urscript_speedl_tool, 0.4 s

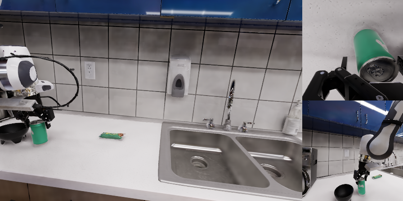R -482 303 611, -2 97 22, -100 0 -7, 80. Camera 382, 2 24 97, 100 -6 0

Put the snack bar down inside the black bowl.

speedl(in_tool([0.000, 0.000, -0.161, -0.01, -0.01, 0.01]), a=5)
rq_move(44)
